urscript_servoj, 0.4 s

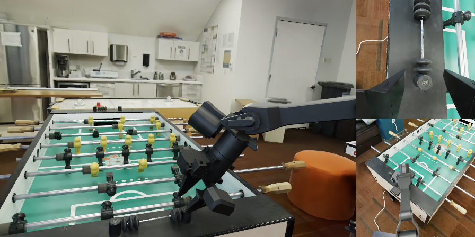R joints 15 126 111 -45 -9 -45, 521 166 181, 44 28 -85, 82 -51 26, 47. Camera 237 582 489, 59 -77 -22, -78 -62 6
servoj([0.2588, 2.1905, 1.9318, -0.7791, -0.1615, -0.7822])
rq_move(117)

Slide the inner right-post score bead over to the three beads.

servoj([0.2739, 2.3083, 1.9791, -0.7052, -0.1522, -0.7667])
rq_move(115)
